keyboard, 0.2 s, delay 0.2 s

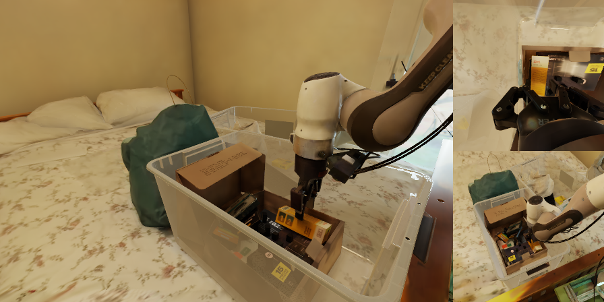R 208 396 467, 3 100 -3, -68 0 -73, 58. Camera 441, 0 42 91, 100 1 0

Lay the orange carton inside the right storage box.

> f7 x1
